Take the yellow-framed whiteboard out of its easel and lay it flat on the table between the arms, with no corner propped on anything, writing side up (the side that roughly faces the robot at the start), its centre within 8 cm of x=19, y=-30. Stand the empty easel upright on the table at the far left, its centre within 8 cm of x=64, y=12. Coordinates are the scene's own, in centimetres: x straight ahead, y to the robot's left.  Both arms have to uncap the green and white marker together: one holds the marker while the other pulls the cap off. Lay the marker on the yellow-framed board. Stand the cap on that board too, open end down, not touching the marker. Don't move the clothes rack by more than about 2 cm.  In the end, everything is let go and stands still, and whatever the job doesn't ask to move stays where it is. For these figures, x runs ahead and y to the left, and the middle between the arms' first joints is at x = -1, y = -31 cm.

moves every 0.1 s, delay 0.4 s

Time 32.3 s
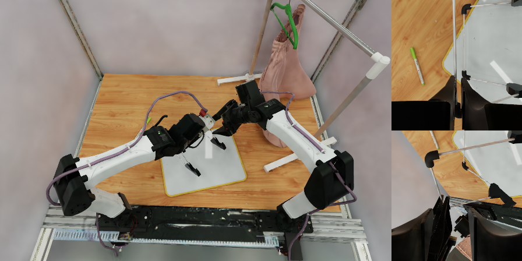C558 R511686366437573528555567450039 L482692365521569570566543438004

R499512496509481503500 L492483547502496497497
R499513498509481504500 L493483549503496496497
R499513499510481504500 L492484549503496497497
R499509499508485504500 L496486536503498497497
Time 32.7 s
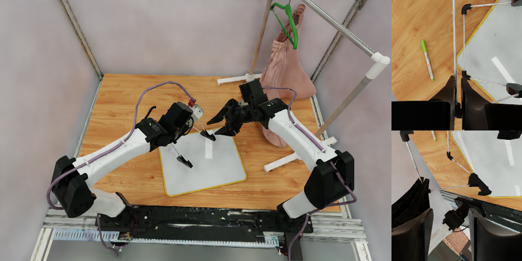C558 R512686365434571525560570461039 L474692374515570570570543443004

R499508499508485504500 L495487537504498497497
R499508499509484505500 L491487538504498497497
R500511500510483505500 L486486546504497497497
R500511499508486504500 L489486538504497497497
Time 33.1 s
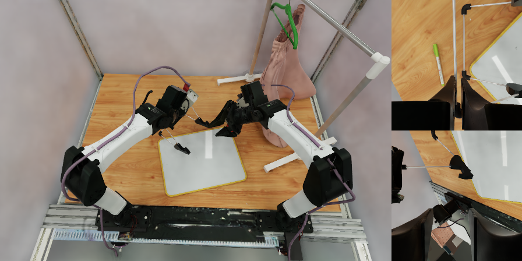C558 R513690365429567521563574476039 L470690388509571570574542448004

R500510498508486504500 L488487537505498497497
R500508498509485505500 L487489536504498497497
R500509499510484506500 L482488543505497497497
R501509499508487505500 L484488537505497497497
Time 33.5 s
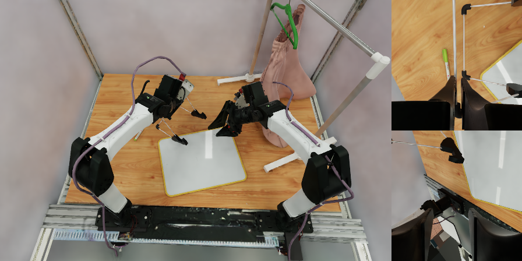C558 R513692365426564518564576489039 L465690398505571570577542452004

R500508498507488505496 L482490535505498497497
R500506498507488505500 L482490535505498497497
R500506499508488506500 L478489542505498497497
R501507499506490505500 L481489536506498498497
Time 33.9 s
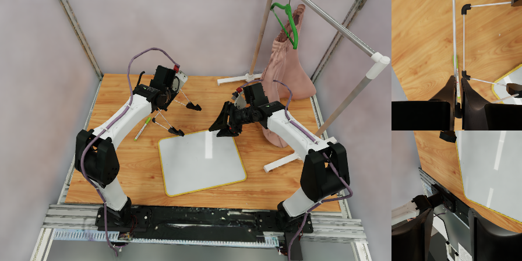C558 R514694366423562516562578500039 L459691406502571570579541455004

R500506497503492504500 L478491533505498498497
R499503497502494503500 L478491531505498498497
R498501497501495503500 L473490537506498498497
R499501497500496503500 L478490531506498498497
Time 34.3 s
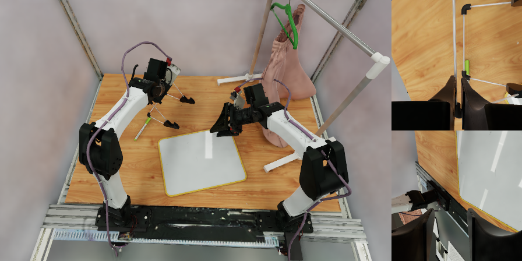C558 R514696366420558514560579511036 L451692416499572570582541460004

R499501497500496503500 L474492529505498499497
R499502497499497502500 L474492530505498499497
R500502498 L469491535506498498497
L474492528506498498497
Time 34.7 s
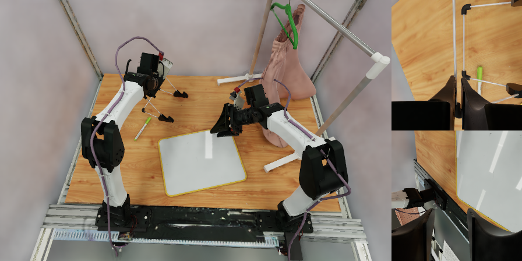C558 R514696366419558514559580513036 L444693423496571570584541463004

L471494525505498499497
L471494526505499499497
L467493531506499499497
L473492526506499499497
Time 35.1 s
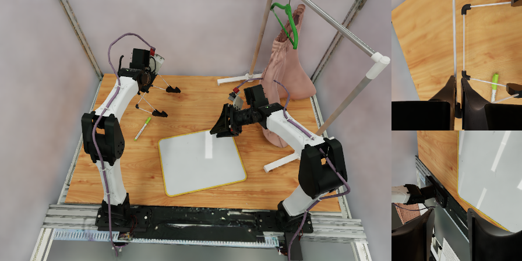C558 R514696365418556511557581515036 L434695429493571570585541467004

L469494522505498499497
L469494522506499499497
L465494526507499499497
L471493522506499499497
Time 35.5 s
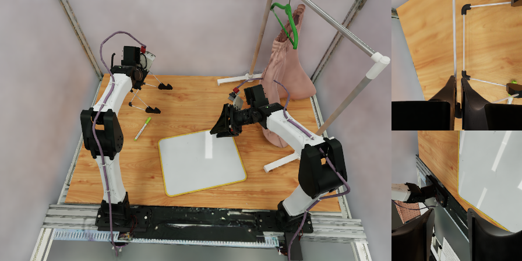C558 R514696365418556511557581515036 L425697435490571569587541471004

L467494521506499500497
L466494521507499500497
L463494522507499500497
L470492520507500500497
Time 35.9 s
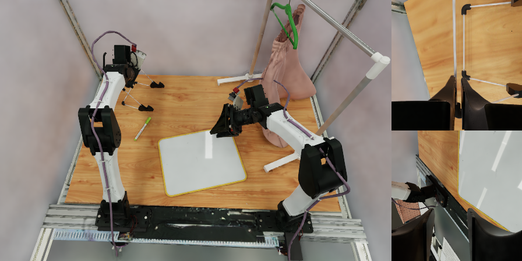C558 R514696365418556511557581515036 L414700439487572569588540474004

L470496519507500500497
L475497517507500500497
L478497518507501500497
L481495518508501500497
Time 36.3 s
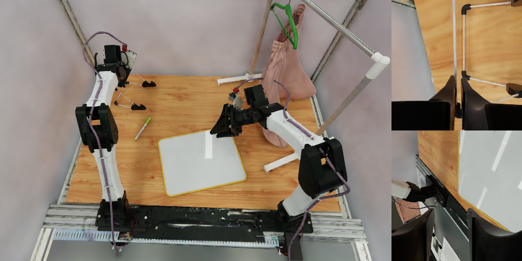C558 R514696365418556511557581515036 L403703442484572568589541478004

L485496516508501500497
L490495515508502500497
L493497514507502500497
L495502512506502500497
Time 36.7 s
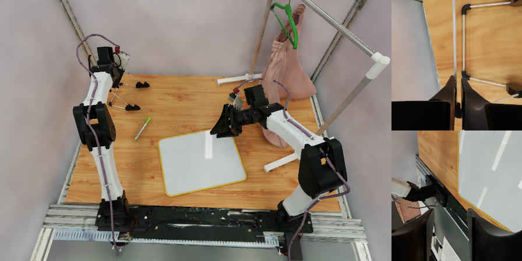C558 R514696365418556511557581514036 L397707443483572567589541480004

L495505510505502500497
L495507508504502500497
L496508507504502500497
L497508507504502499497
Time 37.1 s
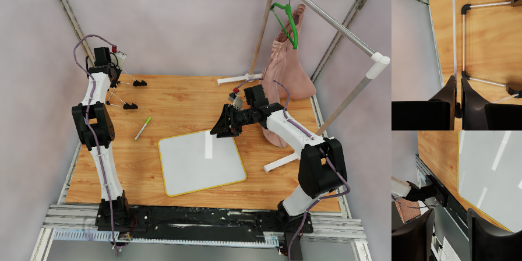C558 R514696365418556511557581514036 L395706445482569570589542481004

L497507507503502499497
L498507504502502499540
L498507503501502499540
L498507503501501499536
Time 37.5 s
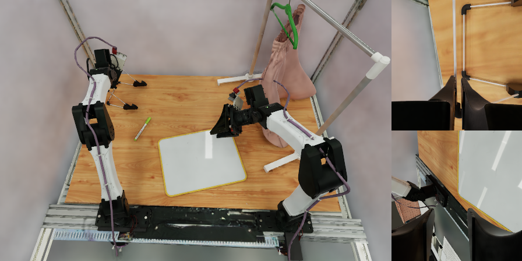C558 R514696365418556511557581514036 L394708446482568571589542482004

L498507502500501499505
L498507501
L498507501
L498507500
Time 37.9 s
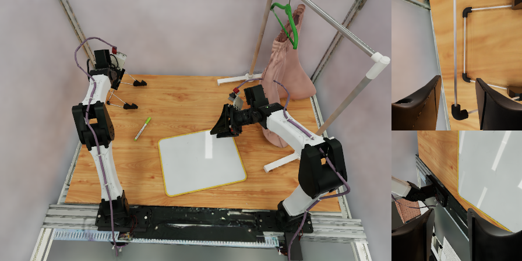C558 R514696365418556511557581514036 L394708447482567572589542482044

L499505500
L501503500
hold
hold
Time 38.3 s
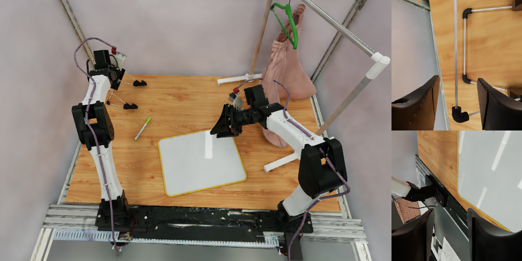C558 R514696365418556511557581514036 L394709447483567572589542482045

hold
hold
hold
hold
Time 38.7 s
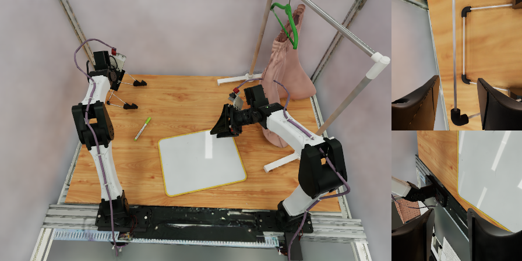C558 R514696365418556511557581514036 L393710447484567572589541481045

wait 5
L502489489
L505480479
L510468465
L513447458503500500500
L519441458505502498500
L525450459504503496500
L523470470502503496500
L529497473497504493500
